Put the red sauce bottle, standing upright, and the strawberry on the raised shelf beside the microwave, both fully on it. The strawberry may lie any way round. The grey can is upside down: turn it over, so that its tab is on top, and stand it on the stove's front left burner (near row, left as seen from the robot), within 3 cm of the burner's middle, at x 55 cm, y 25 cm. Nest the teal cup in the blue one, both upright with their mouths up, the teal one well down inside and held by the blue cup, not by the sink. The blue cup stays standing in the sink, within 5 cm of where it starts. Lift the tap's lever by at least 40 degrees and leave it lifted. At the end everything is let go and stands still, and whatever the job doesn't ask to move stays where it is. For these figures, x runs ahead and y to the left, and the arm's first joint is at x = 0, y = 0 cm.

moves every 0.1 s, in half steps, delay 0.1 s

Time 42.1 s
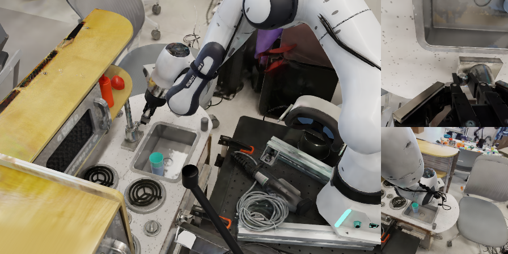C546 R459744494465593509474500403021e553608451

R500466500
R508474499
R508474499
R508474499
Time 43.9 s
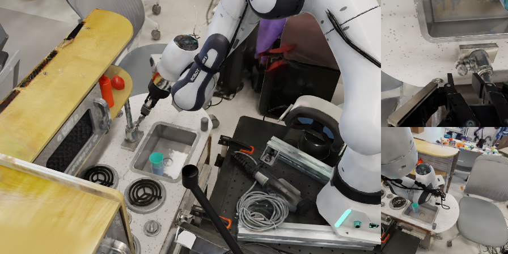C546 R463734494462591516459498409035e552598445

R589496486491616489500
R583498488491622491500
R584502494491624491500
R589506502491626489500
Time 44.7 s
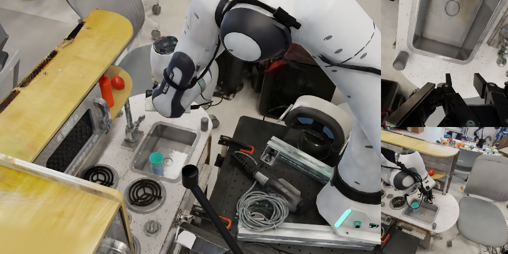C546 R482728491499595531400496507041e533589408

R604546532529604472514
R609554538540598465507
R603556540544586463507
R596552543546576462500
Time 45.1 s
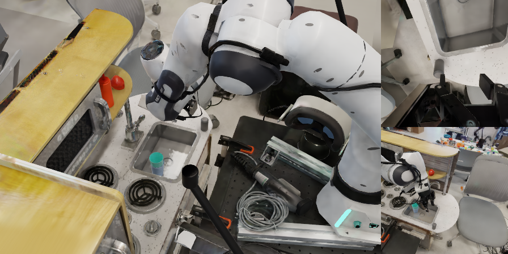C546 R496732491526592531418503558056e526597396

R576540544538558467500
R559530543533542474500
R539516540522526481500
R526506533515514486500
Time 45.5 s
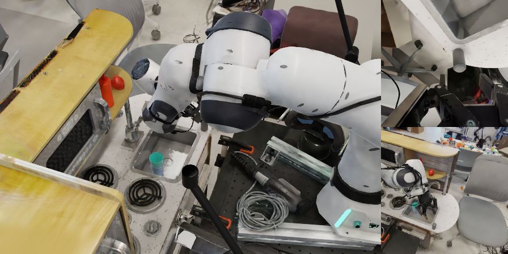C546 R506738493546582533439502579056e521611390

R517500526511508489500
R516498520507506489500
R516498518507504489500
R518500518507504491500
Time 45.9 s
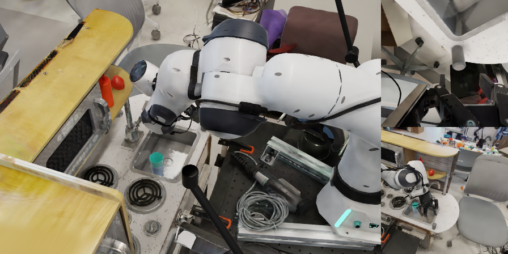C546 R506738494549580534442501582056e520614390

R516502516507502491500
R512504513505500493500
R505502505
hold
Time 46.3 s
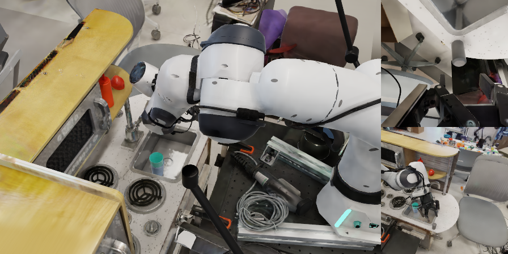C546 R508739497552578536443501582056e519617390

hold
R500496498
R500496500
hold
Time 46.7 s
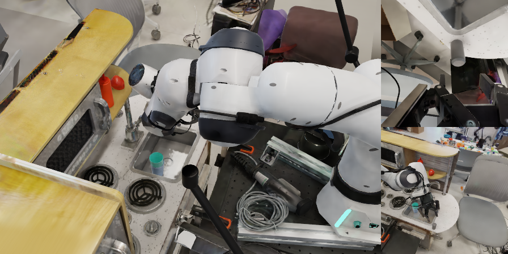C546 R508739497552577536443500582056e519618389

hold
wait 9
R502500496
R502502496
R502502496
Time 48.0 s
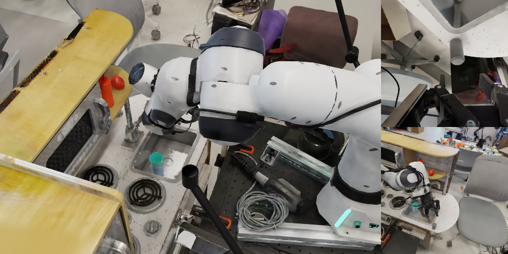C546 R508738497552577536443500582056e519617389

R502504496
R502502498
R500502498
hold
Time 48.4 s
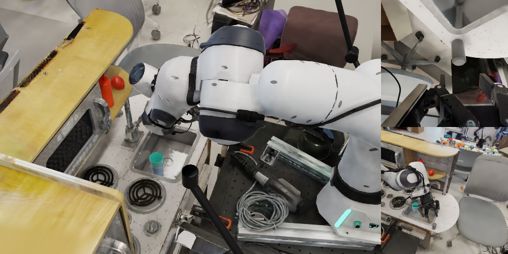C546 R508738496552577536443501582056e519617390

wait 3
R502512504
R507524507502500496500
R514556513507500491500
R520584520511500487500
R521600528514500484500
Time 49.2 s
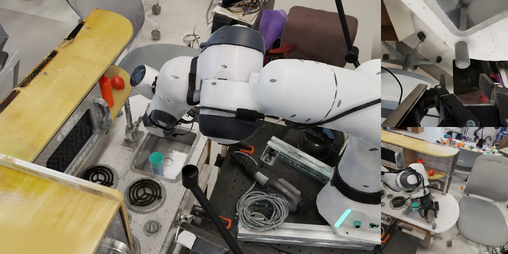C546 R510742495554577534444503583056e519620391

R522606536518500482500
R514586535516500484500
R508562531515500488500
R499536524511500491500
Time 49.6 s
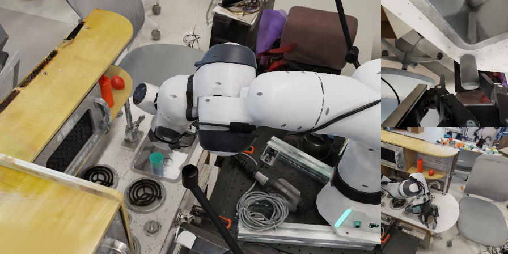C546 R514753497558572537444502583056e518629393

R494518519507500495500e501534510
R494510515505500495500e501522508
R495508513506500497500
R499508508504502498460
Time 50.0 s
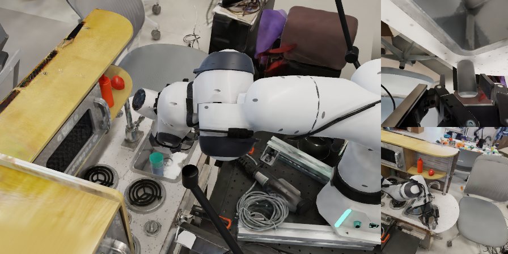C546 R513755499559570539443502582056e518633393

R499510506504502498460
R501510506504502498460
R501510506504500498460
R501508506504500498467
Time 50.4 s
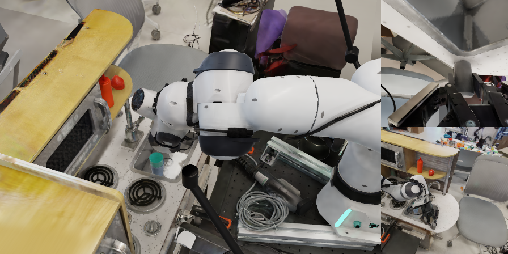C546 R513756499560570539444501583030e518634394

R501506506502498498473e501504506
R501506506502498500473e501502506
R502506504500500500473
R500506502
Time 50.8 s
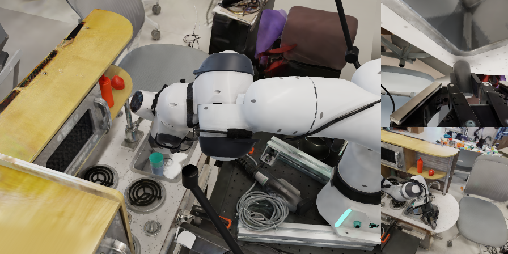C546 R513756500561568540444501583027e518635394

R500506500
R500506498
R500506496
R500496496
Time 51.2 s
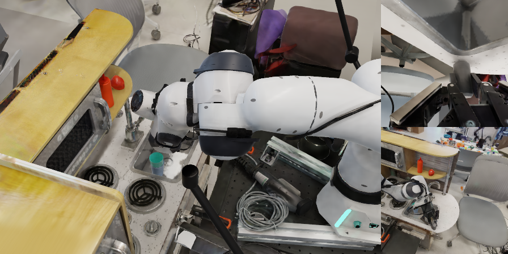C546 R513756500561569540444501583027e518634395

R500488496
R498474500491496509490
R494462503486494516490
R491458509469490530490
R491458507454488540490
R491466505442488551490
R486472504434486558490
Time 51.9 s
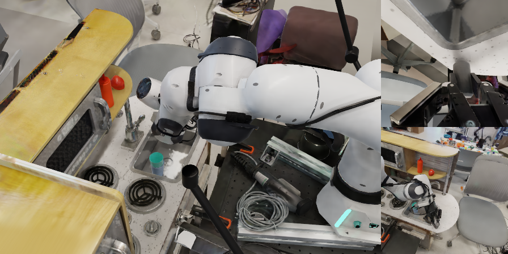C546 R512754505551578536439503579027e520627402

R482474502431484562490
R476474501433482564490
R472474499435480566490
R468476500437478566490
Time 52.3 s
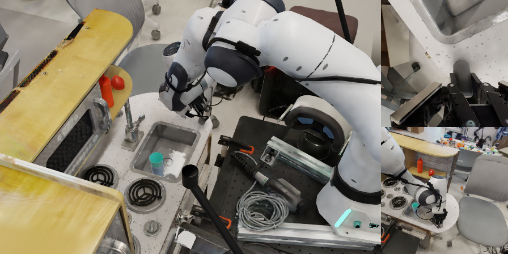C546 R511755509525596509433511574027e530612426

R466480502439478563490
R468486502439478561490
R466492504439478561490
R462498506439476561490
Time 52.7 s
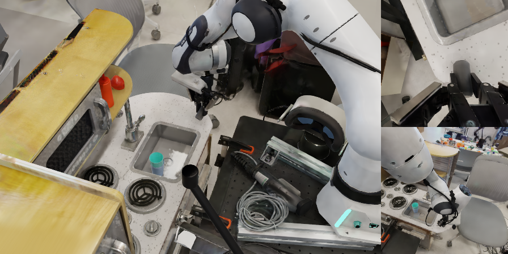C546 R509752512495597478424511565027e549609447

R461512511444478559490
R459526511448480556490
R460542507459484547490
R460554503468486538490
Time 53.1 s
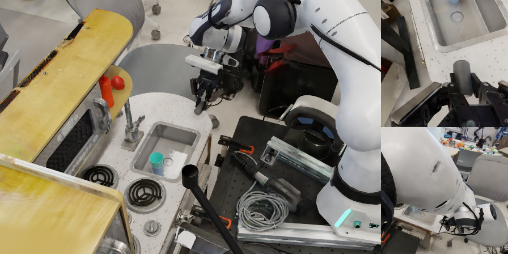C546 R508750515473582450417506556027e563621460

R461560496481490524490
R461558490490492515490
R462546486497492508490
R466532484499492506490
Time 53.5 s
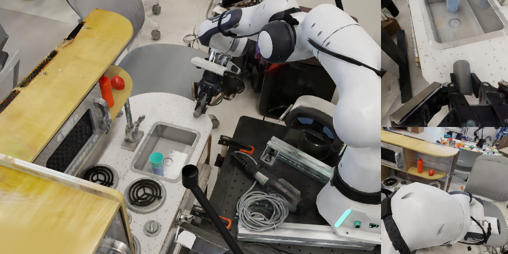C546 R507758517465573442415502553027e569641463

R472518483498494504490
R476512483498494502490
R477512478498494502490
R479512476
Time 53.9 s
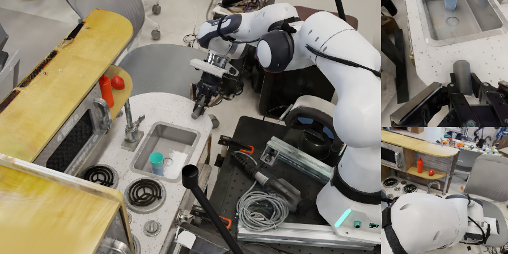C546 R506758518464573442415500553027e569646463

R481512476
R481512474
R483512476
R488512481
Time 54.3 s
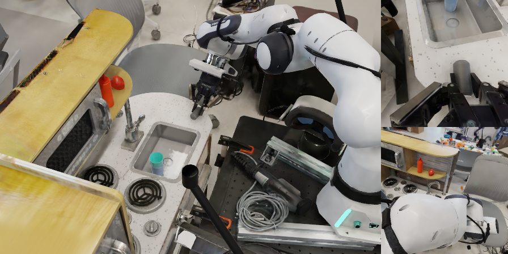C546 R504758517464572441414500552027e569647462

R495512489
R503510494
R506510497
R508510499
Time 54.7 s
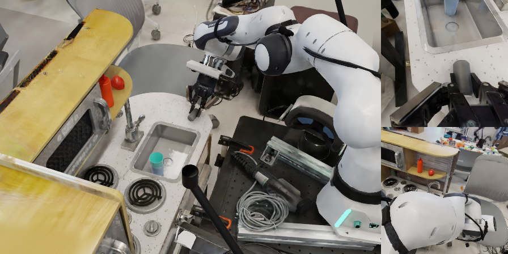C546 R502759515465572440414500551027e568648462

R508510499
R504506498502500498529
R502502496502500498529
R502502496502500498529
R502500500502500498521
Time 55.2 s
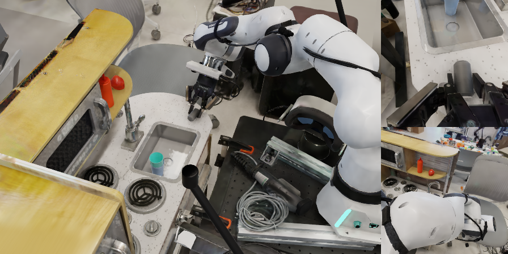C546 R502759514465572439414500550045e567648462

R503486506502500500511
R505476509
R505460509504502498500
R507444509
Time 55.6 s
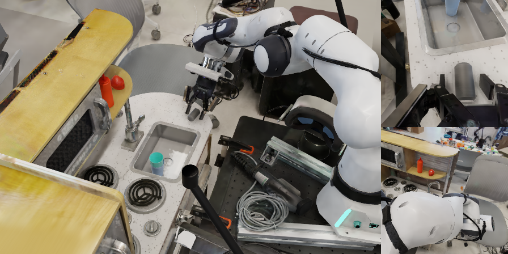C546 R502760514465571439414500550056e567647461

R509438509515500490500
R511436505524500485500
R514446498539500475500
R519454488550498466500
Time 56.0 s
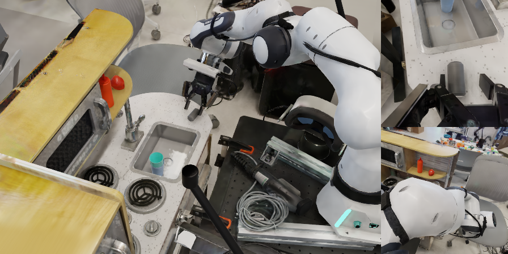C546 R500757517466577446414499551056e564639461

R526460479560498459500
R535460474565500454500
R541460471567502450500
R545458473569502450500
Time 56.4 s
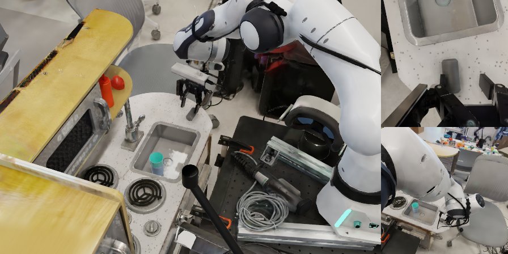C546 R498756519481594473414498550056e552621453

R545458475569502452500
R544460481569502454500
R541462485569502456500
R537464490570502458500
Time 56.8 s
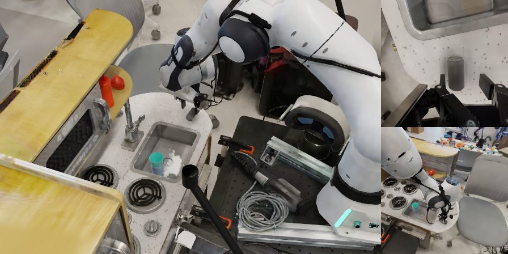C546 R499755518506600508413501550056e536613436

R532470496568502462500
R529478503564502464500
R527484509551502474500
R526488515540500479500
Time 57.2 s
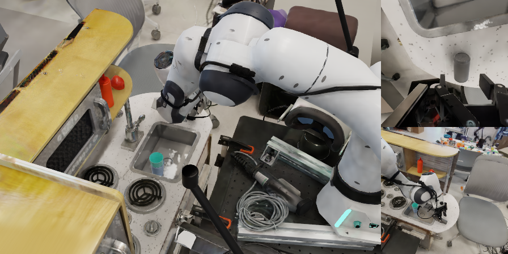C546 R500752515524589538414502551056e523618413

R528488519525500489500
R529486521513502494500
R526486519506502497500
R522484516
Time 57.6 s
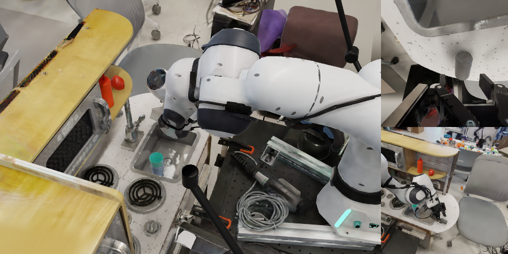C546 R501752515530582549414501550056e519627403

R517486510
R517490504
R514492502
R512494499
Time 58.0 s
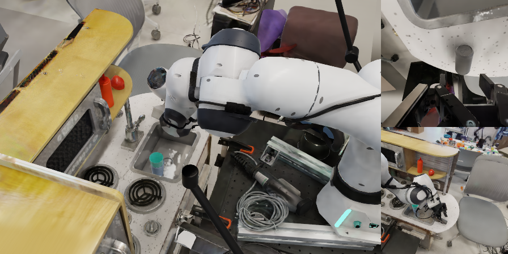C546 R503751517531581550414501550056e519627403

R507494495
R503494494
R499494492
R497498490
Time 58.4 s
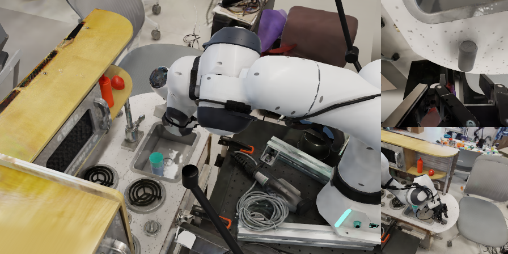C546 R504750518531581550414501551056e520626404

R497500492
R499504492
R500506496
R502504500
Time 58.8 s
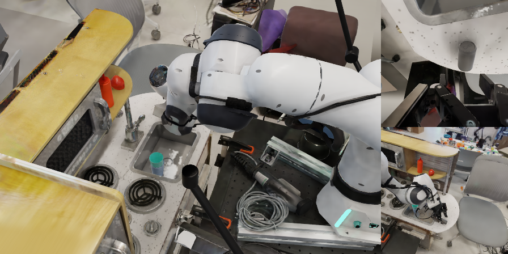C546 R504750517531581550414501551056e520624404

hold
hold
hold
hold
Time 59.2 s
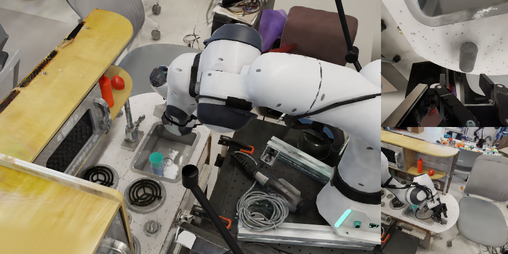C546 R504750517531581549414501551056e520624404

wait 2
R492506501500496500500
R488512499500492500500
R484528498500486500500
R482544498500484500500
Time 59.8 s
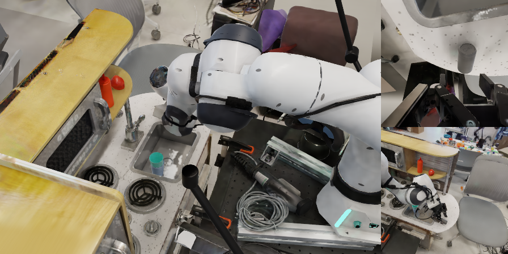C546 R503751516529582550413501550056e520625404

R488552501502486498500
R495556507502490498500
R495548513504494498500
R496536517504496498500
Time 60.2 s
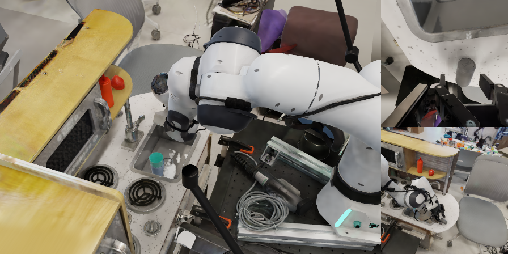C546 R502757514526583550411501545056e520627405

R496524517
R496518515
R495514513
R497512512
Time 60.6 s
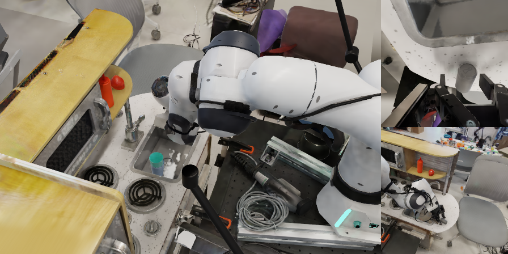C546 R501758515526582551410501544056e520629405

R497512512504498500460
R499512510504500500460
R499508510504500500460
R499504508502500500460
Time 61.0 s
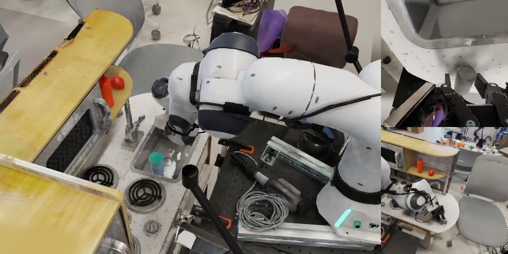C546 R501760516526582551410501543037e520631406

R499498506502502500468
R500496502502502500473
R502496500502502500473
R502496500500502500473
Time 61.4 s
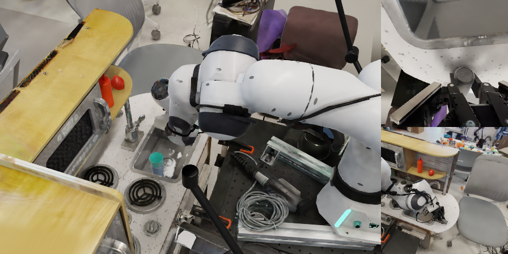C546 R501760517526582552410501543027e520632406

R502496498
R502496498
R502498498
R502498496
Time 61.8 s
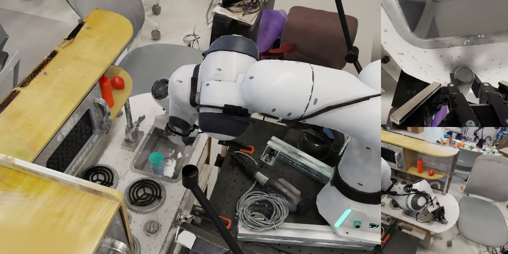C546 R501760517526582552410501543027e520632406

R502498496
R502498496
R502498496
R502498496
R502498498
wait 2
R502488500
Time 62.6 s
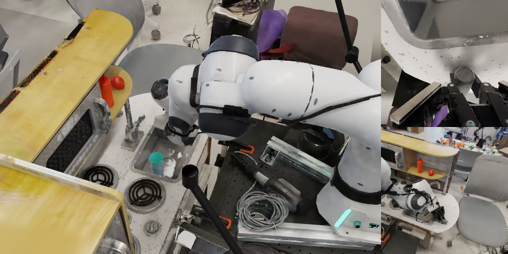C546 R501760517526581552410501544027e520632405

R502476498
R499454488496500502490
R495436476493500505490
R485426443477502511490
R476422416464502518490
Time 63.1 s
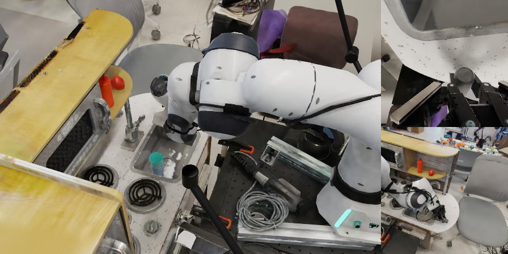C546 R500755517525581552410500544027e520628405

R463438373447504526490
R450454345433504534490
R442460330426504541490
R436458330424502543490
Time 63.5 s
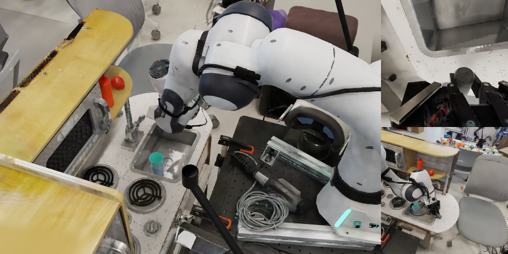C546 R495750501518593533412501547027e524611409

R436454334425502545490
R437452340427502545490
R440452344429502545490
R440456348433504544490
